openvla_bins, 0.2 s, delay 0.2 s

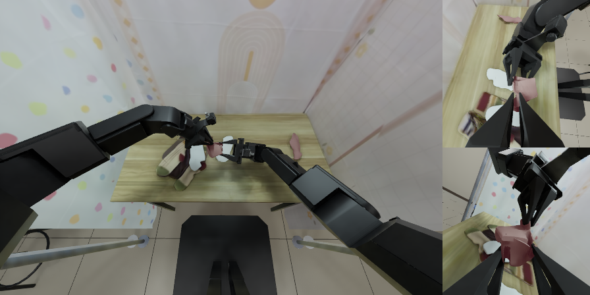R -8 3 568, -99 -12 -8, 12 -99 -4, 40. L -41 -21 529, 65 34 68, 7 86 -51, 8. Base. Camera 629, 0 -50 -87

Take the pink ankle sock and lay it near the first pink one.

128 128 128 128 128 128 88 128 128 128 128 128 128 75 128 128 128
